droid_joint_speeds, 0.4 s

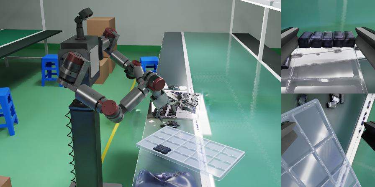R joints 154 -54 -113 -78 69 95 -82, 503 -207 127, 29 49 -82, 78 37 50, 81. L joints 29 98 10 -39 4 54 -109, 664 61 64, 91 -12 -40, -13 -99 -1, 70. Camera 518 -1835 856, -10 93 -34, 99 11 0

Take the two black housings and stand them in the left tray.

[0.00, 0.00, 0.00, 0.00, 0.00, 0.00, 0.00, 0.00, 0.01, 0.02, -0.01, 0.04, 0.01, -0.01, -0.01, 0.23]
